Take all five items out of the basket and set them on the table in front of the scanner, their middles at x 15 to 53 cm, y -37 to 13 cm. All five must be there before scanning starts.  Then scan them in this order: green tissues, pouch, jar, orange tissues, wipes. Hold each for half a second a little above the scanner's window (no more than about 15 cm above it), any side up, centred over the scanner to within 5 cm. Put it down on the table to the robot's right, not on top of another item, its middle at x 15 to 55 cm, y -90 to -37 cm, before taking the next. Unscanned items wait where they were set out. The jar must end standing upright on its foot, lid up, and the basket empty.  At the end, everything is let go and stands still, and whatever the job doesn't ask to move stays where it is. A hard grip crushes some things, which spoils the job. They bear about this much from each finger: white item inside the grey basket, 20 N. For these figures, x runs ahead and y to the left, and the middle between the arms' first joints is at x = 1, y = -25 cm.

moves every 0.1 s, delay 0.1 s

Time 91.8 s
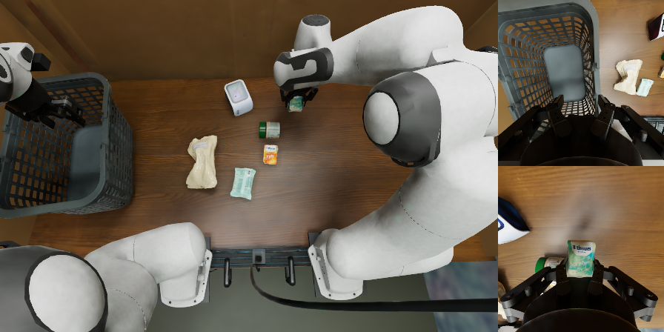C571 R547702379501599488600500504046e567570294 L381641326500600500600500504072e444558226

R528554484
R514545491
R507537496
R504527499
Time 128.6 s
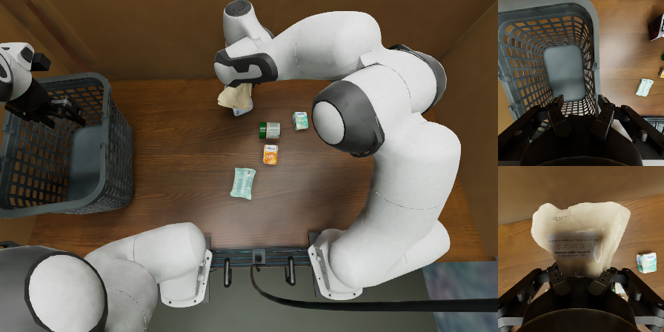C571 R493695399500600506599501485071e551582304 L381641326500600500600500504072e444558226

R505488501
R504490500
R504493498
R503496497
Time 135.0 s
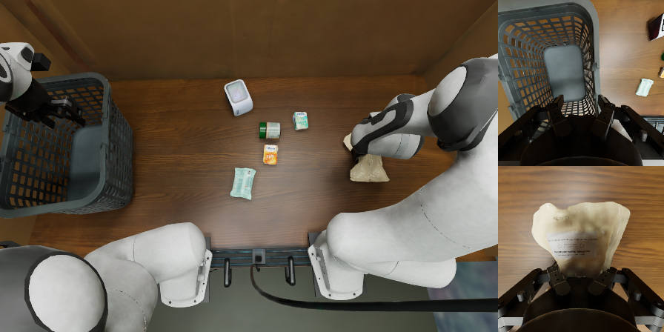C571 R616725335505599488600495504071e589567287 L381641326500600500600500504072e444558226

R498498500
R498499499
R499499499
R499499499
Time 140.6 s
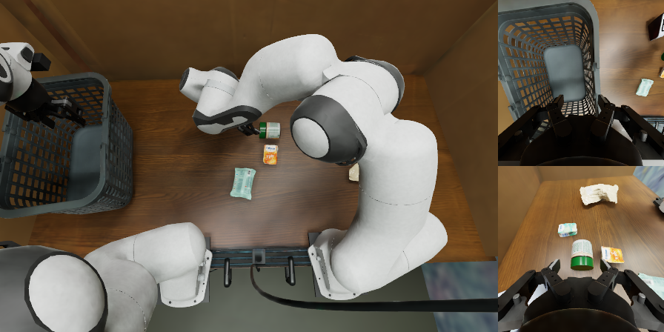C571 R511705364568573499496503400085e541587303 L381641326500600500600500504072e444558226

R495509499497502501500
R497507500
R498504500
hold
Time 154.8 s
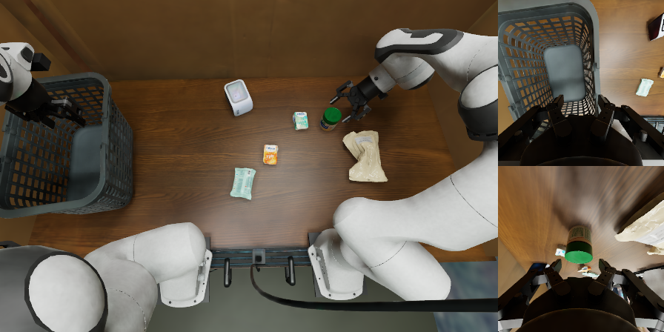C571 R581702373440576474547507412080e608580295 L381641326500600500600500504072e444558226

R427494448519462484500
R431498448519462484500
R435501449520463484500
R437502452520463484500
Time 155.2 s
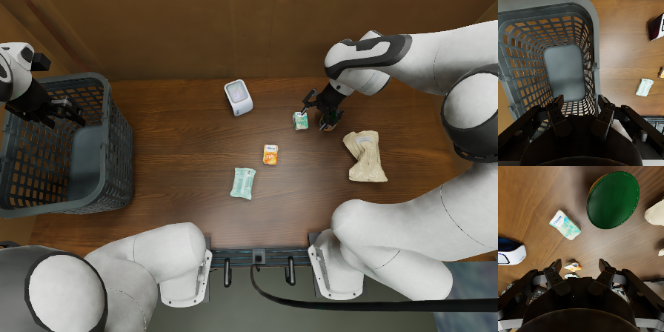C571 R555700360463588471577511437080e591568288 L381641326500600500600500504072e444558226

R440505454520464485500
R441508457519465485500
R450510464516469487500
R458511471514474489500
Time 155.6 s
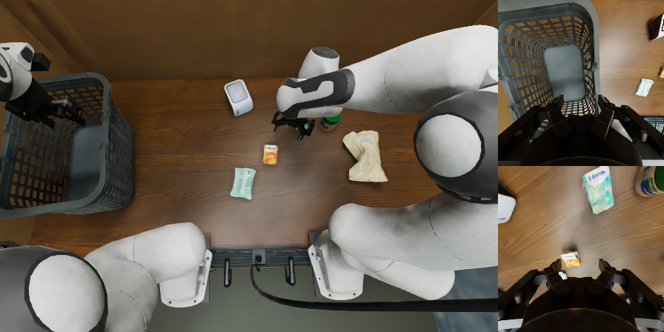C571 R533702347487597480596507472080e575562279 L381641326500600500600500504072e444558226

R471509482510482493500
R481508490507488496500
R493505497503494498500
R499503501
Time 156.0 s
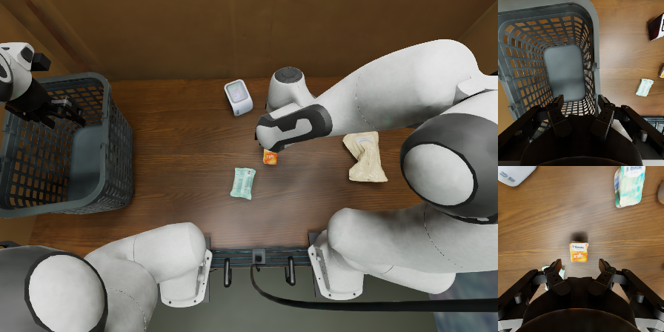C571 R523705340499599489600501492080e569561276 L381641326500600500600500504072e444558226

R501502503
R501502503
R501502503
R500502503
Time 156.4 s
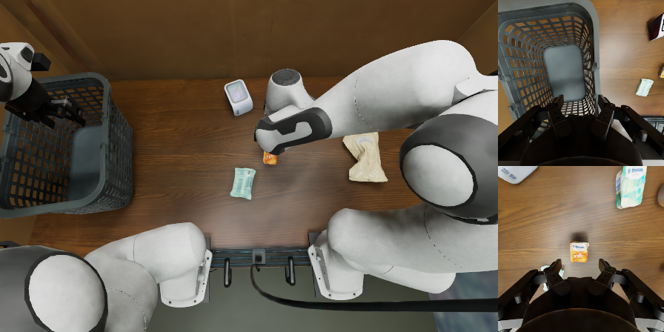C571 R523705340500599490600500494080e569561276 L381641326500600500600500504072e444558226

R499502502
R498502501
R497501501
R496501500
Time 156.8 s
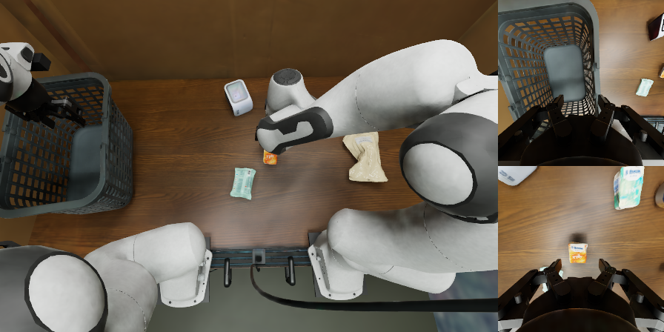C571 R523705340500599490600500494080e569561277 L381641326500600500600500504072e444558226

R497500501
R497500501
R499499501
R500499501
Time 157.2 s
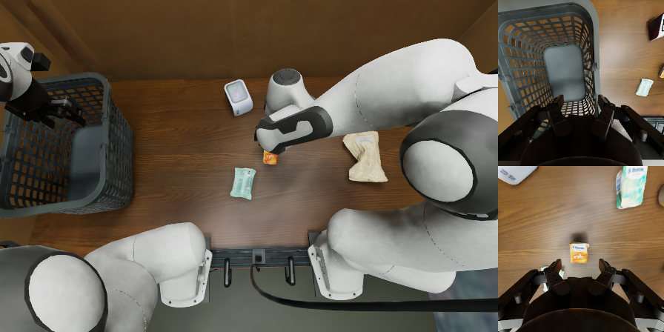C571 R523706340499599489600500494080e570561277 L381641326500600500600500504072e444558226

hold
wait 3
R500508498
R499515497
R497529495500499500500
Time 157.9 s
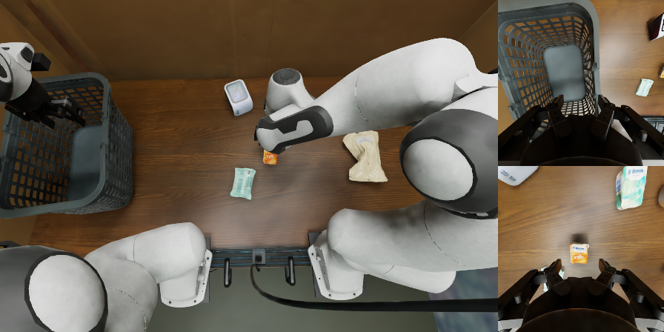C571 R523706340500599490600500494080e570562279 L381641326500600500600500504072e444558226

R495541494
R494547493
R494549492
R494540494
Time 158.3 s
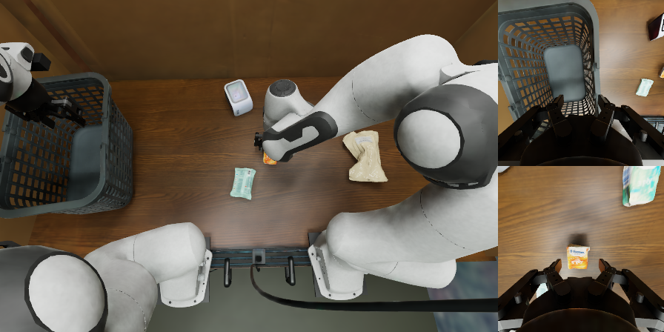C571 R523716339501600490600498495080e572566288 L381641326500600500600500504072e444558226

R494530498
R494516502
R495506505
R495500506501500501460
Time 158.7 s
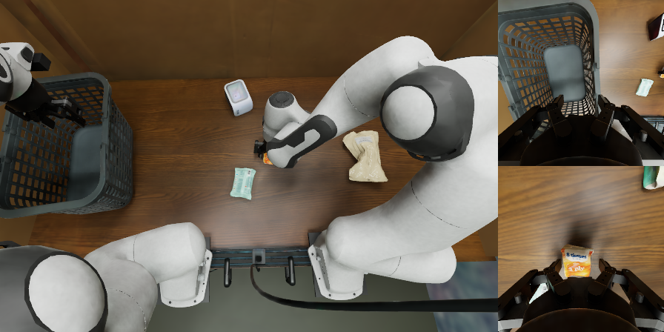C571 R523726336500599488600499495080e572572297 L381641326500600500600500504072e444558226

R496498505502500501460
R497498504502500501460
R497498503501500500466
R498499502501500500475
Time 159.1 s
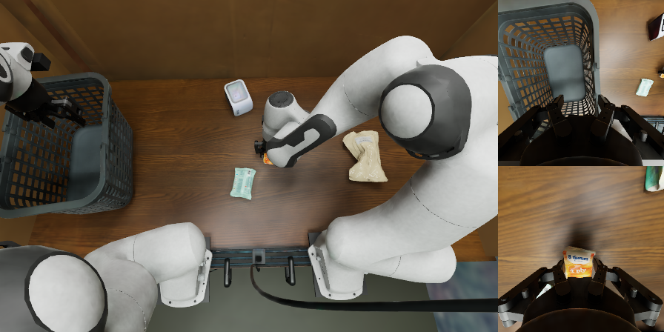C571 R522726337499599489600500495053e572572297 L381641326500600500600500504072e444558226

R500499501501500500484
R501500501500500500484
R500500501500500500484
hold
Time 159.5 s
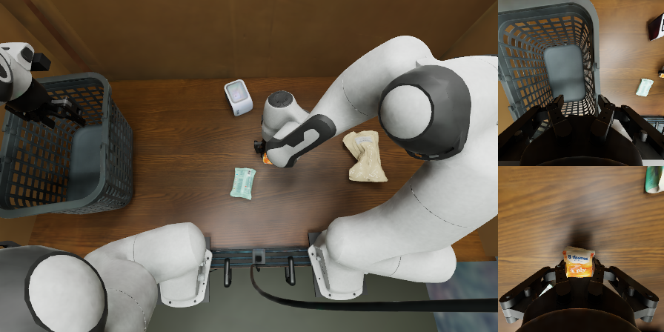C571 R522726338499599489600500495048e572572297 L381641326500600500600500504072e444558226

hold
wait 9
R500491500
R499482502
R495458508501499500490
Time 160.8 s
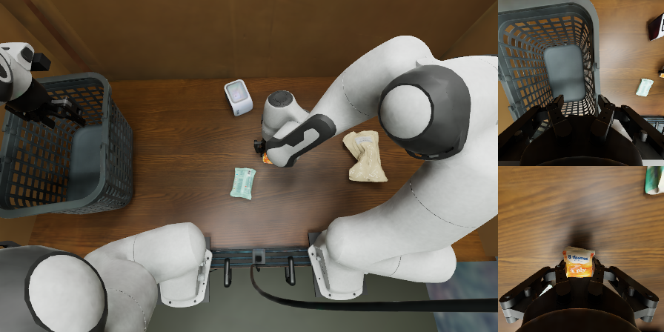C571 R521725338499599489600500495048e572571296 L381641326500600500600500504072e444558226

R494435514502499499490
R491420529504498498490
R488415540505498497490
R481430553506497496490
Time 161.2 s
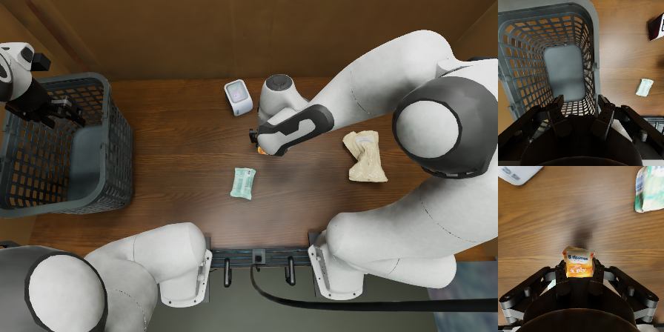C571 R516710345496600492600503494048e572567289 L381641326500600500600500504072e444558226

R473446562505497497490
R465469570503497498490
R460486576502498499490
R456500578501499500490
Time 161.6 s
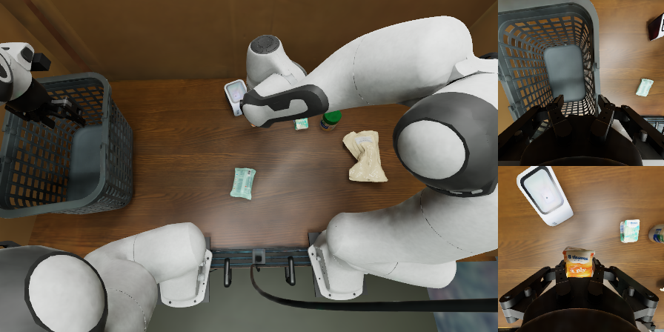C571 R508692365500600502600500498048e570566287 L381641326500600500600500504072e444558226

R454508579500499500490
R458509570
R462507562499500500490
R471503546
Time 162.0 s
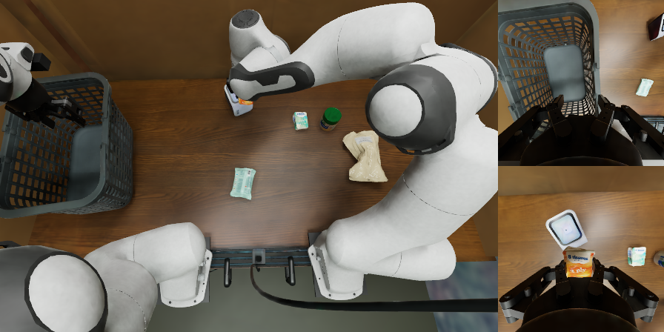C571 R497692387500600505600500499048e568577303 L381641326500600500600500504072e444558226

R479500534500500499490
R487497520
R492495510
R495494504
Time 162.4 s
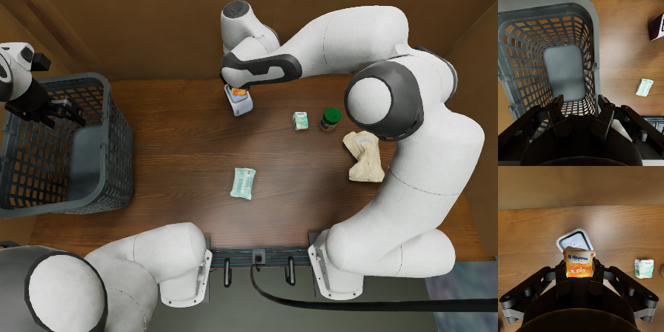C571 R491694397499600506600501499048e564585310 L381641326500600500600500504072e444558226

R497493501
R498493500
R499493500
R498494500
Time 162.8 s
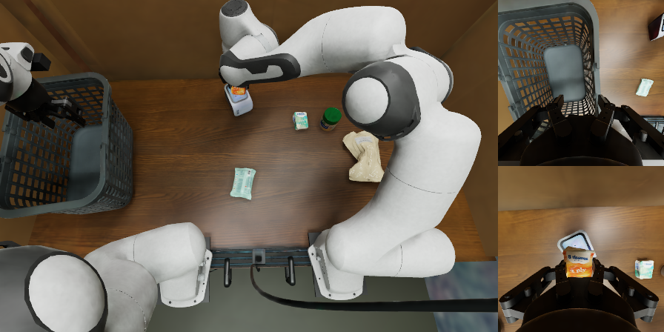C571 R491694397500600505600500499048e564586311 L381641326500600500600500504072e444558226

R499496500
R499497499
hold
hold
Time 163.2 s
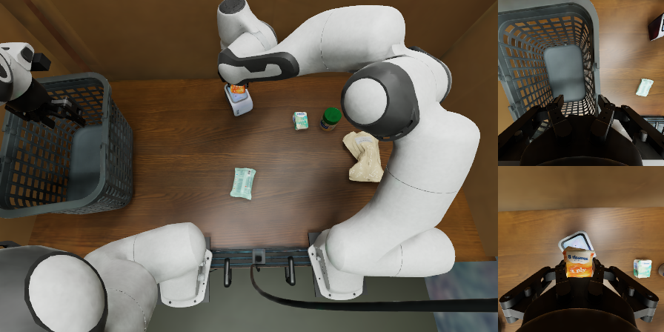C571 R490693398501600505600500499048e563586311 L381641326500600500600500504072e444558226

hold
R506500493
R512500488499500501490
R529501473497499501490
R545501458496499501490
R561500444496498501490
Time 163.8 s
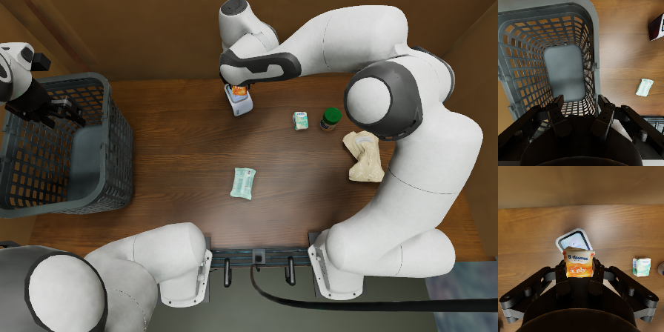C571 R493694395501600503600499499048e565584310 L381641326500600500600500504072e444558226

R570499435496498502490
R575499429496497501490
R577499426497497501490
R577504426497498500490
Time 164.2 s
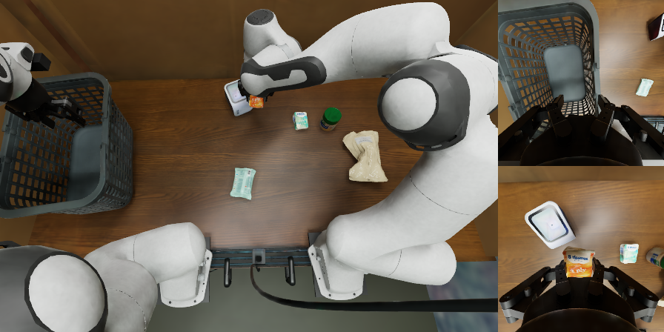C571 R510695380500600496600500500048e574575300 L381641326500600500600500504072e444558226

R578508426497498500490
R575521430498498500490
R573532434498498500490
R562545444
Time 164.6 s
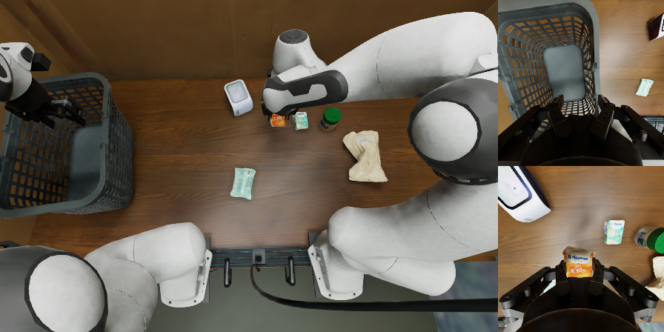C571 R530698362500599490600500503048e577565286 L381641326500600500600500504072e444558226

R551553453
R536552467
R525549477
R512541487
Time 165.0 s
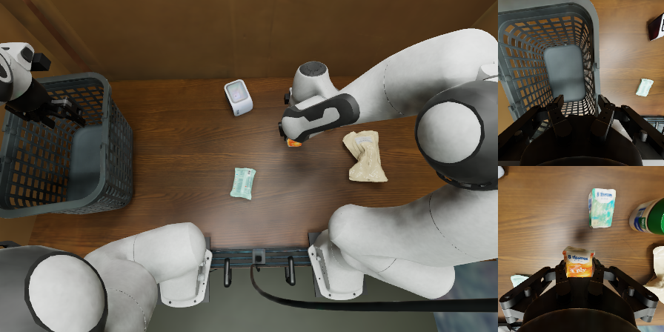C571 R544710349502599489600498505048e579564284 L381641326500600500600500504072e444558226

R503536493501502503490
R499529496501502503490
R498524498
R498516501
